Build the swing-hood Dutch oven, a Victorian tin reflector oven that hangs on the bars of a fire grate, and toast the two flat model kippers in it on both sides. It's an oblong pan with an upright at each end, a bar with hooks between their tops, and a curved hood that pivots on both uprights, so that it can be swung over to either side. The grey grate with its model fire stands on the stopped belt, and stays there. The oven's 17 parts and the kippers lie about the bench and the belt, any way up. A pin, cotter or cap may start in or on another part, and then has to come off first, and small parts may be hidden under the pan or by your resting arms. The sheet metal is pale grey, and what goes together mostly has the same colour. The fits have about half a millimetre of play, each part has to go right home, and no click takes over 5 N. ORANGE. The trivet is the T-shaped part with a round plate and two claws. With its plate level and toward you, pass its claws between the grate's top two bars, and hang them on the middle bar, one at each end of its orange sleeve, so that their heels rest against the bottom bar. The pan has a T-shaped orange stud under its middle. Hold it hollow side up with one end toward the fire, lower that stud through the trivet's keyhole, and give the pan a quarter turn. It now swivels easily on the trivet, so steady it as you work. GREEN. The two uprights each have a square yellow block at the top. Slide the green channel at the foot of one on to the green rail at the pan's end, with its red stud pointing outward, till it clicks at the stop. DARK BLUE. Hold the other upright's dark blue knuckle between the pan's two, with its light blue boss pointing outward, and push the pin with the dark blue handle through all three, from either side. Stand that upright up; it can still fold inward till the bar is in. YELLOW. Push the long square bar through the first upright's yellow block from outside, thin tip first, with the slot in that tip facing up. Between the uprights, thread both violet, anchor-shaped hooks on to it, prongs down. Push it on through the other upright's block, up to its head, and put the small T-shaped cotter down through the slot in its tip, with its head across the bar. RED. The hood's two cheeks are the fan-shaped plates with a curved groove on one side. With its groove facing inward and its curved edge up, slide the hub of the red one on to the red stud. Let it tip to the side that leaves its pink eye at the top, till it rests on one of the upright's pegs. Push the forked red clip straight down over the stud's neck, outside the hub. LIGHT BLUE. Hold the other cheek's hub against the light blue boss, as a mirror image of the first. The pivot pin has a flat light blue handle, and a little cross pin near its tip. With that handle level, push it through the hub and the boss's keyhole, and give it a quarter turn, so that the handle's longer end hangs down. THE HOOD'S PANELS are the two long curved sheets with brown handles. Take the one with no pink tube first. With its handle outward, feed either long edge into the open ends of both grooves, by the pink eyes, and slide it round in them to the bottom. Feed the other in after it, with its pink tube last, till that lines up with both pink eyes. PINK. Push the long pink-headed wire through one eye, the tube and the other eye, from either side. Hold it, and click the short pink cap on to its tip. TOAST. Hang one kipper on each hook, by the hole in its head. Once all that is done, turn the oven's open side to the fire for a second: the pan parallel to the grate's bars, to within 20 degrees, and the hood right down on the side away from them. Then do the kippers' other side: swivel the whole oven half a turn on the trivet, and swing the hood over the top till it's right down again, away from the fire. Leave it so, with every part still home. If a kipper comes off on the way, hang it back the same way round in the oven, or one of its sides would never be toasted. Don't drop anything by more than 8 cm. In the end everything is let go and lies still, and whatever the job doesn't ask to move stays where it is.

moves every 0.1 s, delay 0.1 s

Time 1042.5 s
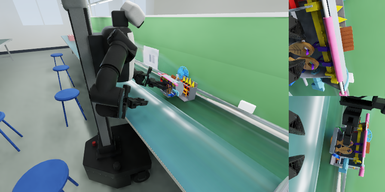C529 R504631468573529562566493425041e460557365 L553626513596527494494500400040e451582588

hold
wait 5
L491498500e496498503
L475494501e488495508
L470493501e485493510
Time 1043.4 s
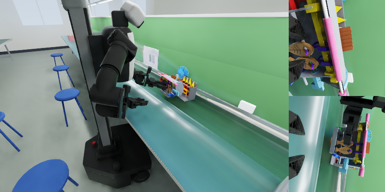C529 R504631468573529562566493425041e460557365 L551624513596526494494500400040e450581589

L482498500e491496506
L495500500
hold
hold
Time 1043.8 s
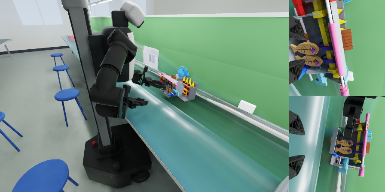C529 R504631468573529562566493425041e460557365 L545623513596527494494500400040e446580591

hold
L495496499500502501500
L490492498499504502500
L489490497499505502500
L491489498499505502500
L491489498499506503500
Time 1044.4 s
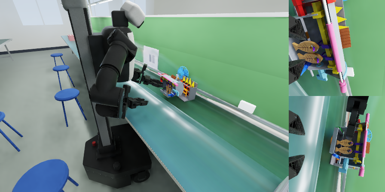C529 R504631468573529562566493425041e460557365 L541620513595529489489499401040e445576595

L491488499499506502500
L491487499499506502500
L491489499499505503500
L493487501499506502500
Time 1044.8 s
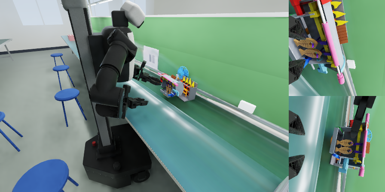C529 R504631468573529562566493425041e460557365 L537616512592533480480496402040e444570600

L494487503498507502500
L494487505499506503500
L495485505499506502500
L496484504499506502500
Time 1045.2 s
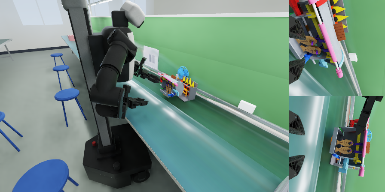C529 R504631468573529562566493425041e460557365 L534611512589536471471493404040e442562606

L498486507499506502500
L500485507499507502500
L501486510499507502500
L501485509499507502500
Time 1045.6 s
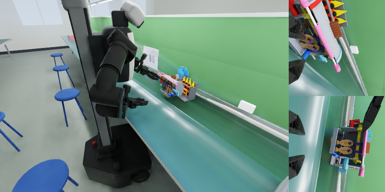C529 R504631468573529562566493425041e460557365 L532606514583539461462489408040e439553611

L501488509499505501500
L503488509499505501487
L504490510499506503487
L507487512500506502490
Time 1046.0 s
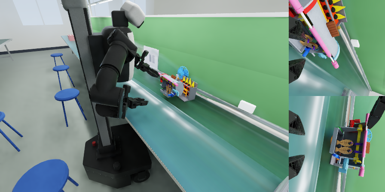C529 R504631468573529562566493425041e460557365 L532602517578541453455485412034e437543614

L507487512500507501500
L505489509499505501500
L508492511500504502500
L508492511499506502500
